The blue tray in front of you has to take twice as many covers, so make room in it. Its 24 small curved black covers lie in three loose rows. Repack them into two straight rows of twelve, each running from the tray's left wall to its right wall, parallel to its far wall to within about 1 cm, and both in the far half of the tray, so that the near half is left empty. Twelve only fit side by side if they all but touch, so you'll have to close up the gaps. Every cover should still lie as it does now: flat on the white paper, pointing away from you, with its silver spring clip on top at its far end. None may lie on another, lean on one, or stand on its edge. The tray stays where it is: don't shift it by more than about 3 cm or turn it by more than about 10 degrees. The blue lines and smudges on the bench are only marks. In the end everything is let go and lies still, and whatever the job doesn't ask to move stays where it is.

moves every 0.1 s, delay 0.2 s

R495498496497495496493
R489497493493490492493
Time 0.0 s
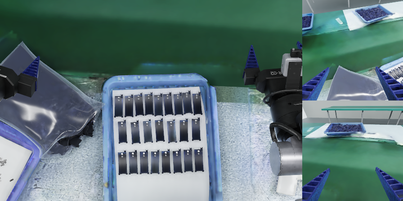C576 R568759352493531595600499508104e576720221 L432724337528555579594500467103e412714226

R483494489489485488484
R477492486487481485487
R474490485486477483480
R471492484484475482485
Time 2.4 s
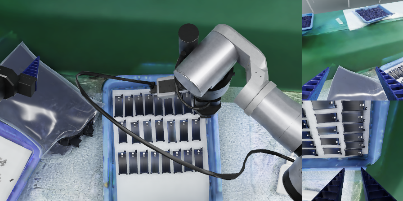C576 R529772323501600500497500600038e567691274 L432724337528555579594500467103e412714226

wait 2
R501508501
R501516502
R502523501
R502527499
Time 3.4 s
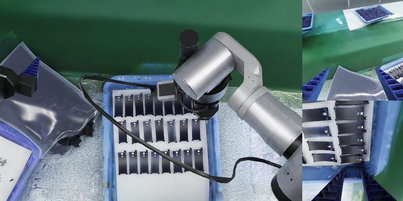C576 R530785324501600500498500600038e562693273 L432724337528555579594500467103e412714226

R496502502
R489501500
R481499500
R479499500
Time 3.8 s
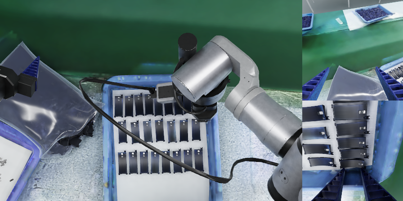C576 R527787324501600500498500600038e558693274 L432724337528555579594500467103e412714226

R479500500
R482500501e486494503
R489500501e492494503
R495499502e497497502
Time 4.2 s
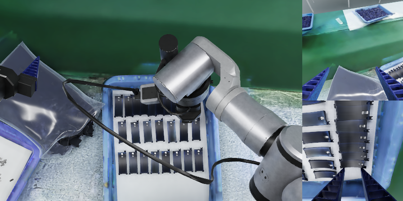C576 R519787323501600499498501600038e551691274 L432724337528555579594500467103e412714226

R499494500
R500487500
R508487491
R513490481
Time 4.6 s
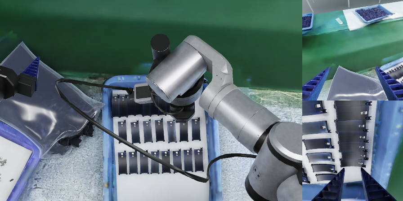C576 R518783323502600500499500600038e555690275 L432724337528555579594500467103e412714226

R521499467
R523502460
R518504468e538505489
R509503480
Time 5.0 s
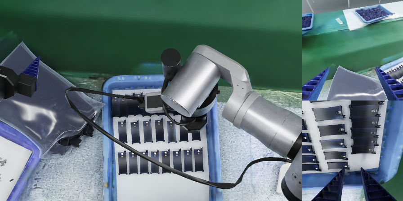C576 R527782313502600500499500600038e567692273 L432724337528555579594500467103e412714226

R503501491
R501501496
hold
hold
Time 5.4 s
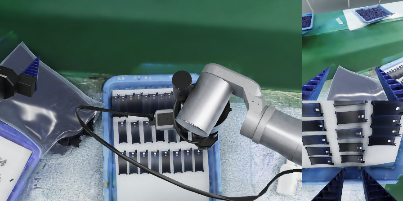C576 R529783308501600500498500600038e575693271 L432724337528555579594500467103e412714226

hold
R502506499500500501500
R503511499
R503511499
R501507499
R494504499
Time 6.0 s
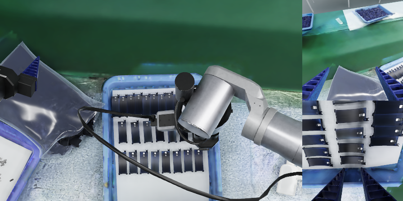C576 R530786308501600500498500600038e574694270 L432724337528555579594500467103e412714226

R490502499
R482500500
R479500501
R476500500
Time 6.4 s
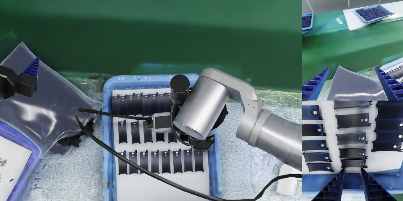C576 R525787307500600500498500600038e571695270 L432724337528555579594500467103e412714226

R477500500
R478499501
R480499501
R484499501
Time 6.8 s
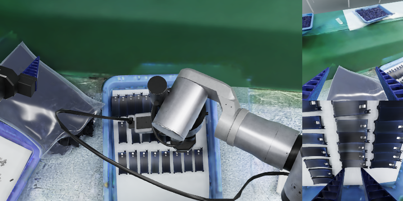C576 R515787307500600500498500600038e562695271 L432724337528555579594500467103e412714226

R486499501
R492500501
R495500501
R499494501
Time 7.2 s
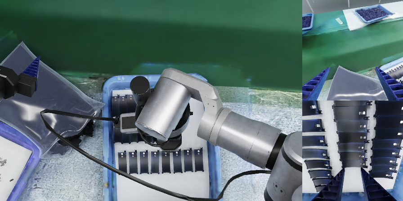C576 R509787307500600500498500600038e557695272 L432724337528555579594500467103e412714226

R500487501
R511486490501499503506
R521489479501499506506e551499495
R532497463499499509520e567503483
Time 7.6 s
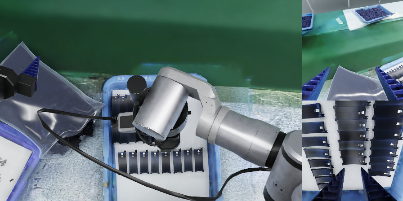C576 R510783306499600501498499600040e563695271 L432724337528555579594500467103e412714226

R536501456499499512517
R528503465499500509508
R514501478500499506500
R503500491500499504500
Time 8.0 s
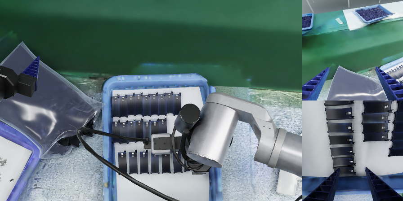C576 R525783291485599500498499600059e586695264 L432724337528555579594500467103e412714226

R502501497
hold
hold
hold
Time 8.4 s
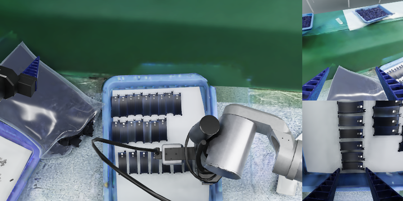C576 R526783289483599500497500600059e590695261 L432724337528555579594500467103e412714226

R500505500
R500511500
R500511499
R500508498
R499504499500500499485
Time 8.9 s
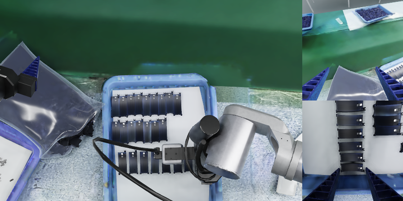C576 R526786290483599500497500600059e590696260 L432724337528555579594500467103e412714226

R499502499500500499485
R500500500500500500492
R501499500500500500494
R501493500500500500494
